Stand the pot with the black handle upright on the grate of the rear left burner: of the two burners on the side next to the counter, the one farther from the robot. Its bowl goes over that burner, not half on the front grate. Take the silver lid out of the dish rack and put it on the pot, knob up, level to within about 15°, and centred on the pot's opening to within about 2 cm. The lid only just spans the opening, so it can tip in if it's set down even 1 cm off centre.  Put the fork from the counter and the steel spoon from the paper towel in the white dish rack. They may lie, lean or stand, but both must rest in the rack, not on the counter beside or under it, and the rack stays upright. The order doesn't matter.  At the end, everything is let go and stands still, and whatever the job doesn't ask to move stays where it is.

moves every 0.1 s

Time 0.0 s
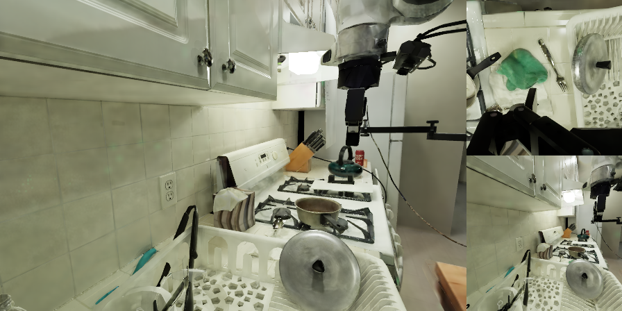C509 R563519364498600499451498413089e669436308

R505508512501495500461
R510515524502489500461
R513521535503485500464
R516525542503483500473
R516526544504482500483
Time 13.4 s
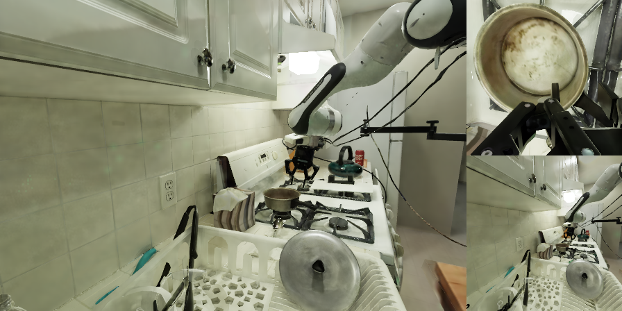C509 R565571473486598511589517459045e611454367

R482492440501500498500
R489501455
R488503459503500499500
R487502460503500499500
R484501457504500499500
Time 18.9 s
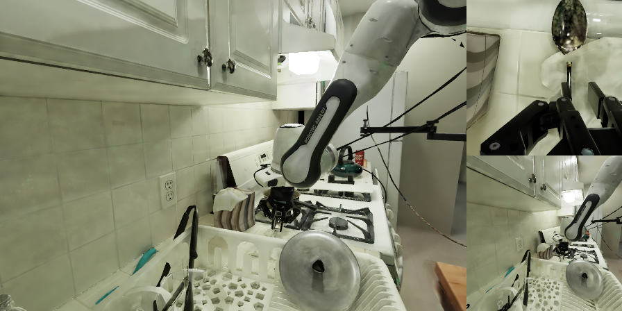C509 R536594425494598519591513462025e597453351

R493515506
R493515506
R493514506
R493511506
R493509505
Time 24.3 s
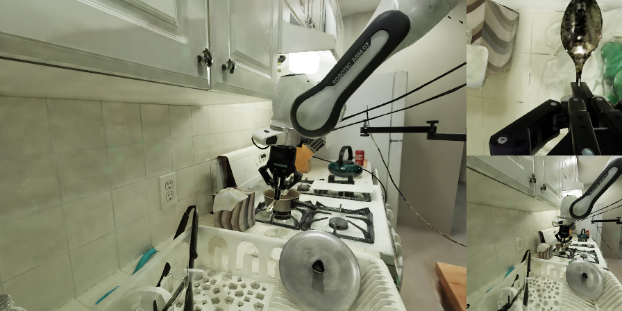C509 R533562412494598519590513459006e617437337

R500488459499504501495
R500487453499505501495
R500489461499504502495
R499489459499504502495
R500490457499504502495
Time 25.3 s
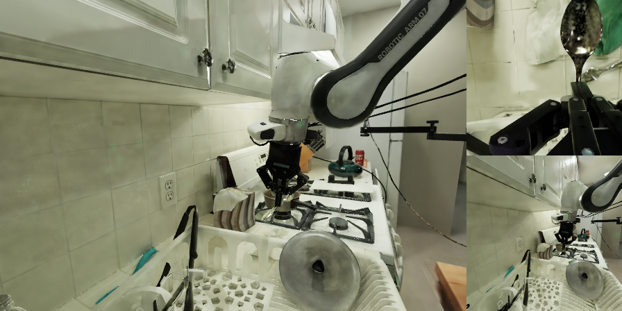C509 R529556385496598519585513448006e626434331

R499494462499503501495
R498495460500504501495
R498496459500504501495
R497496453500505501495
R499497463499503501495
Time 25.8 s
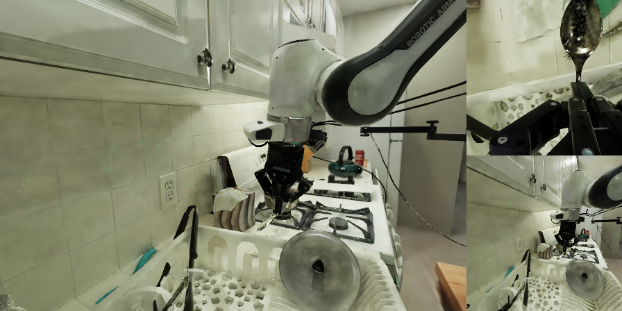C509 R526555370497598519582514444006e627433328

R499497462499504501495
R499498461499504501495
R498499454500505501495
R499499463500504501495
R499499461500504501495
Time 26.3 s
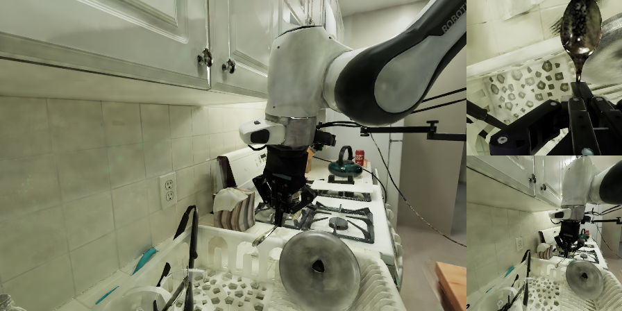C509 R524555356497598519578514439006e628433326

R498499460500504501495
R497499455499505500495
R499498464500503500495
R497498463499504500495
R495498461499504501495
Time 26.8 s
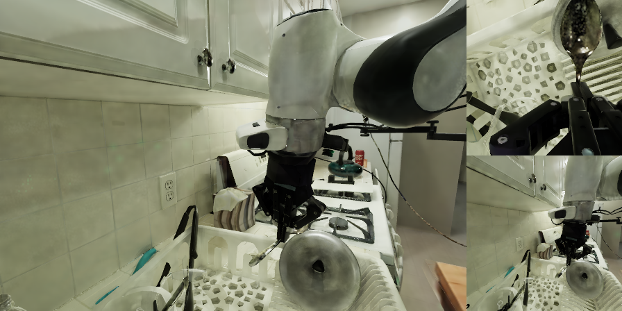C509 R523556342498598519575514435006e627433324

R493498455499505501495
R494498464499504500495
R493501462499504500495
R491505460499505500495
R489509454499506499495
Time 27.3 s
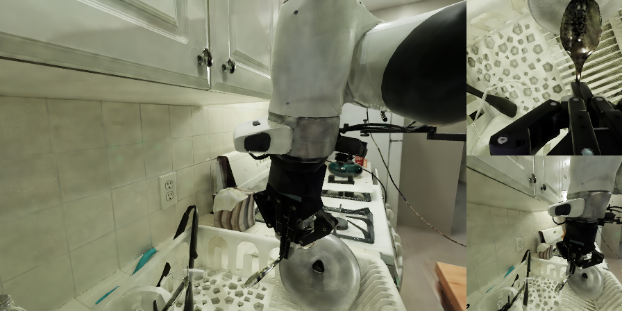C509 R521555329498598520571516431006e626433322

R489523457498507499495
R489535464498508499495
R490543473498509499495
R489549485498508500495
R488552494498507501495
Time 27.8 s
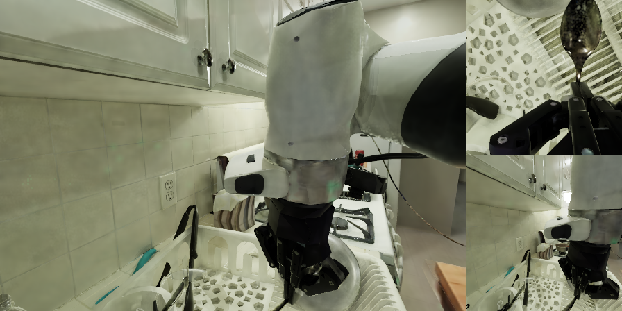C509 R521566319502598519563514424006e618435320

R488551500498506502495
R489541502499504502495
R490535503499502502495
R490530503
R490526502
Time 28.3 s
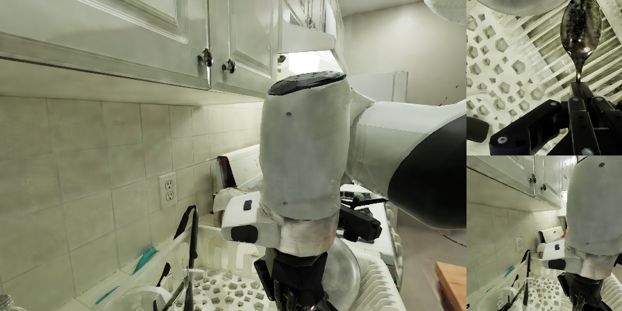C509 R521580320503598520560514421006e608439320

R490524502
R490521501
R491518500
R491516500
R491515500
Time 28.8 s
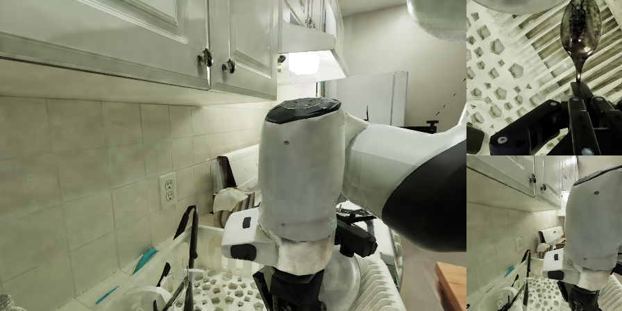C509 R520585321503598520560514421006e604441320

R491515500
R492515500
R492513499
R492510499
R492507498498500502495
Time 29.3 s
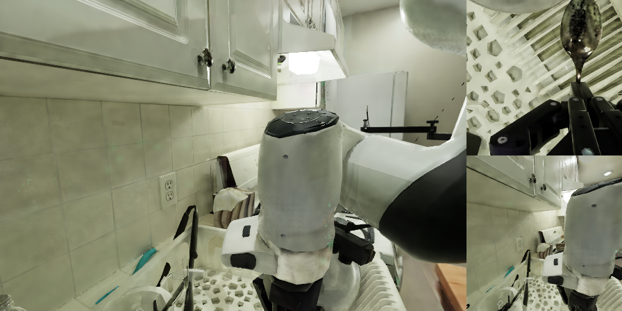C509 R520588322503598520560514421006e602443320

R492505498498500502495
R492505498498500502495
R493505498498500502495
R494505498
R496504498
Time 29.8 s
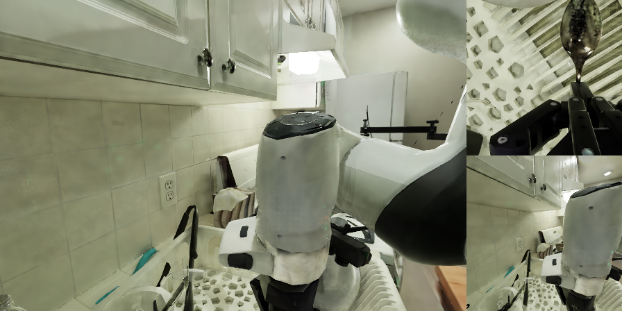C509 R519589322501598519559514421006e601443320

R498502498
R499501498
R500499498
R501499498
hold
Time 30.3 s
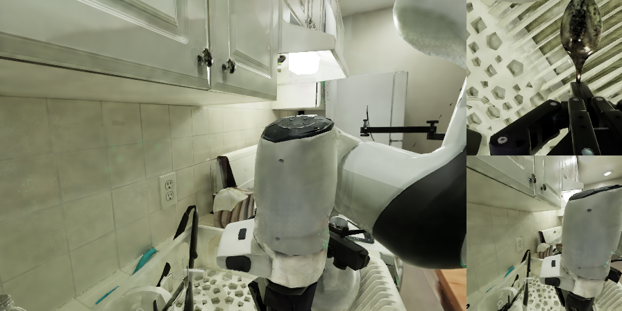C509 R518590321501598518559514421006e600444320

hold
hold
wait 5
R501499500500500500534
R501498500500500500534
R501499500500500500533
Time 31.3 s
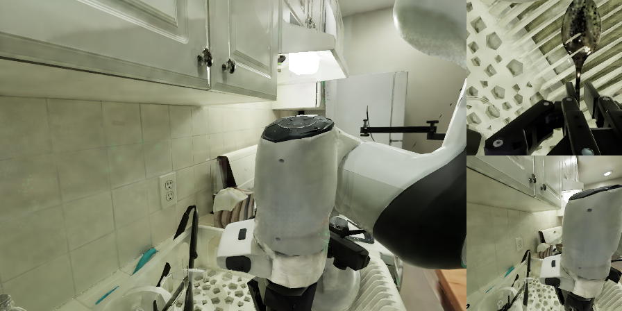C509 R518590321501598518559514421021e600443320

R501499500500500500523
R501477496499501500515
R501455492499501500506
R502434489497504499500
R503421488495507498500
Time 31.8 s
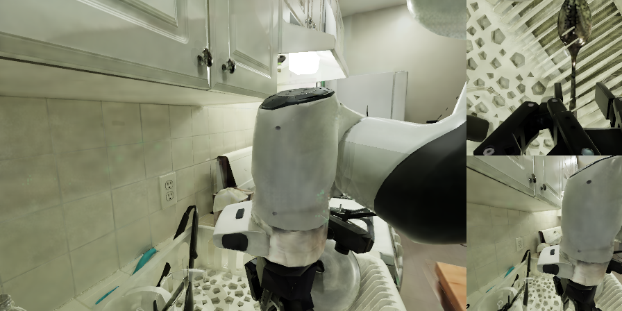C509 R517580318501599516556513418040e606440320

R509420499491511498500
R515425511488514498500
R521446528489512498500
R525465538491510498500
R527481542492509497500
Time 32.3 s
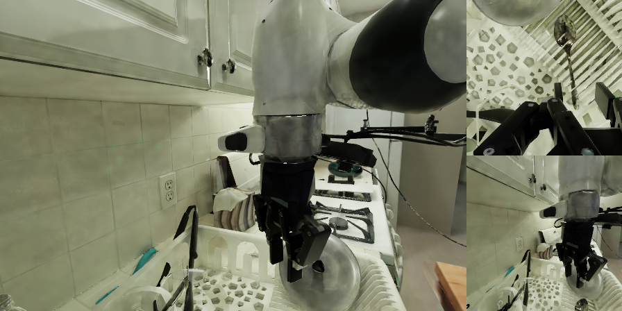C509 R520556325502600503542502409040e623434322

R529493543493508497500
R529497542493507497500
R529499542493506498500
R528498542493506498500
R528497542492506499500
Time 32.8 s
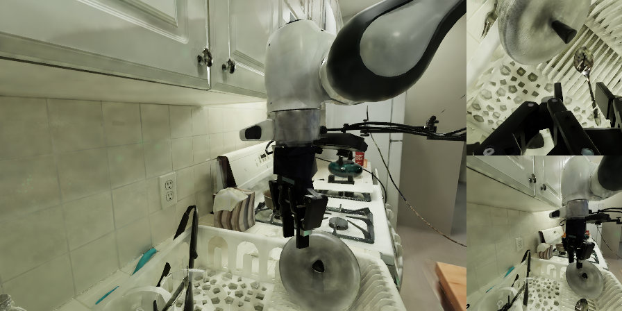C509 R528556342504600495532494405040e629432325

R528497542492507499500
R527497541492507499500
R527497541493507499500
R526497540493506499500
R525497540492506499500
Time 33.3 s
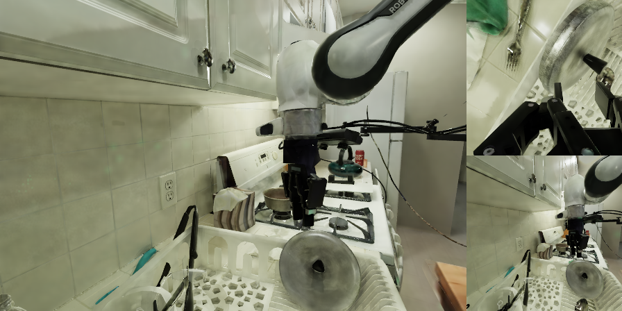C509 R537555359503599487521487403040e632432328

R525497540492506499500
R524496540492507499500
R522497541492507499500
R520499542492507499500
R519501542492507499500
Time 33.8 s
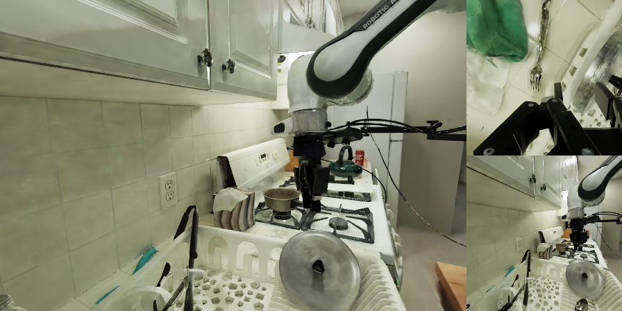C509 R547555374501598479511479403040e633432331

R516513539491508498500
R514525535490509498500
R511532530490509498500
R506528522492506497500
R501528514494504497500
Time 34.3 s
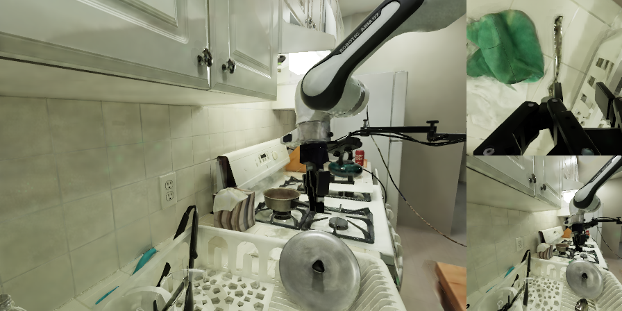C509 R553562385498595469499469405040e628434336

R497525507495503498500
R496524504495503499500
R496522504496502499500
R497520507497502500500
R496517508
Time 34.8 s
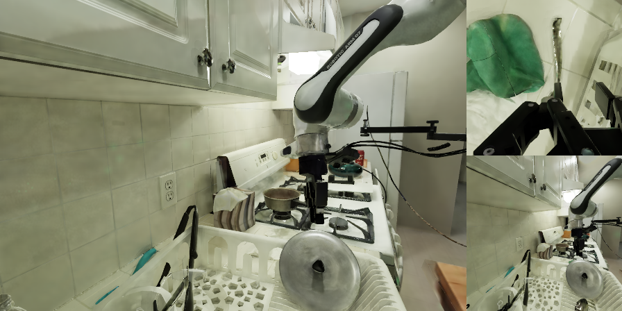C509 R553569384498593464495464407040e622436338

R496515508499501500500
R496514508
R496514508500502500500
R496514508
R496512508
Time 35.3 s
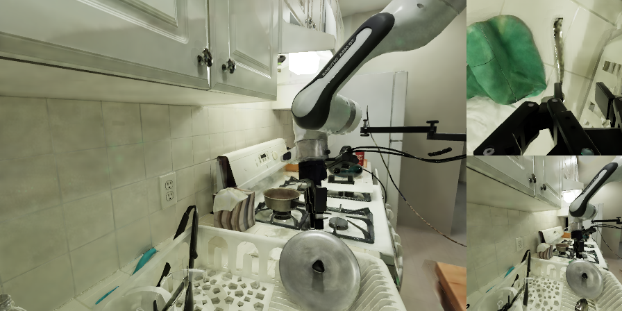C509 R553573383498593462492462408040e619437340

R497509508
R496507508
R496505508
R496505508
R496505508
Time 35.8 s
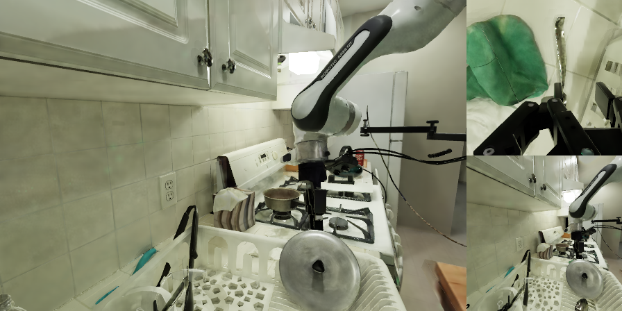C509 R553574384497593463492463408040e618437340

R497505507
R498504505
R499503503
hold
hold
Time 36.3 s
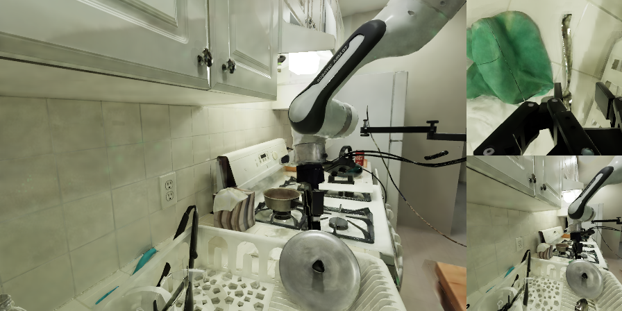C509 R552575386498593463492463407040e617438341

hold
R501498499
R501498499
R500498499
R500498498
R500498498
R500498498
R500498498
R500512493499500500486
R500526487499500500486
R500531486500500500489
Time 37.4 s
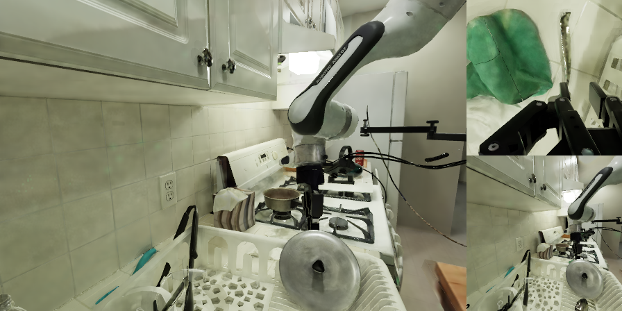C509 R552577384496593462492462408027e615439341

R501541484
R501543484
R501542484
R501532489
R502527491
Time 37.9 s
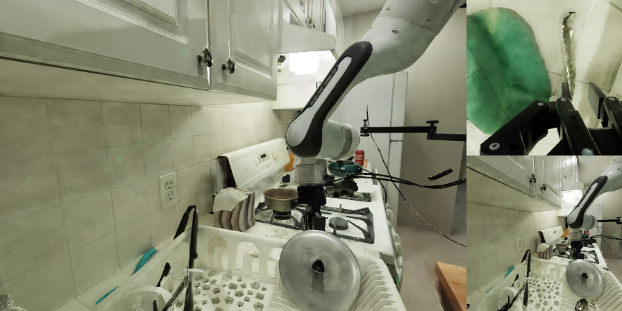C509 R552589379497593463492462408025e609442343

R501523492
R501521492
R501520492
R502518493
R502517493
